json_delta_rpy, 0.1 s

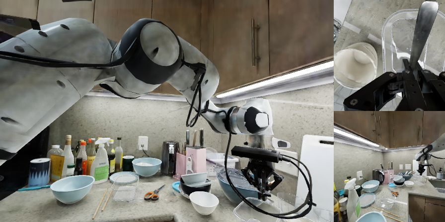R 597 -438 150, -1 -4 -100, 46 89 -4, 9. Camera -26 -315 405, 92 38 6, 38 -93 4

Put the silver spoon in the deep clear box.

{"arm": {"position": {"x": 0.2, "y": 0.2, "z": -0.3}, "grip": 0.00}}
